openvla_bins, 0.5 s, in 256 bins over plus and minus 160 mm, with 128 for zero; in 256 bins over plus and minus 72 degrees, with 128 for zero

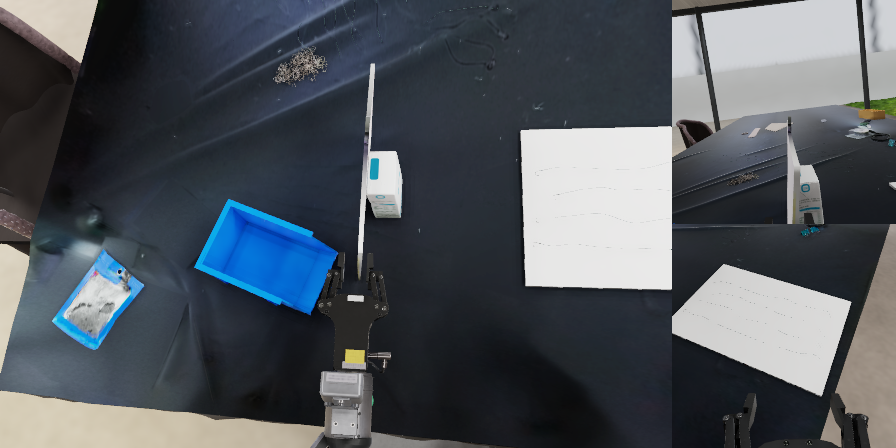R 559 111 604, -16 -52 84, 93 -36 -5, 70. L 26 52 771, 6 -97 25, 100 3 -9, 30. Camera 858, -18 -29 -94

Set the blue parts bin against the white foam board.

128 128 128 128 128 128 255 80 131 123 128 144 185 163
